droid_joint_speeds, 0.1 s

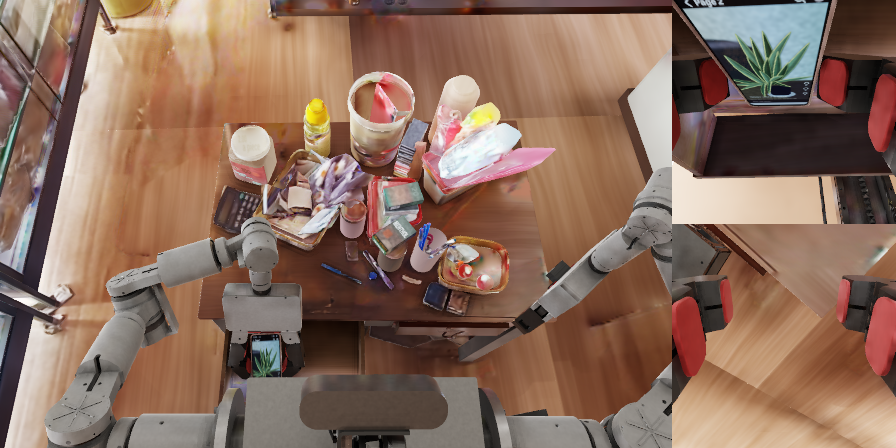R joints -21 37 58 -111 93 134 13, 297 -446 112, -3 -2 -100, 64 -77 0, 106. L joints -135 -85 165 -86 -75 102 -77, 172 201 -89, -52 0 -85, -4 -100 2, 58. Camera 14 46 1226, 40 -1 -92, 0 -100 1

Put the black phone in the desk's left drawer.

[0.00, 0.00, 0.00, 0.00, 0.00, 0.00, 0.00, 0.00, 0.00, 0.01, 0.01, 0.00, 0.01, -0.01, 0.00, 0.11]
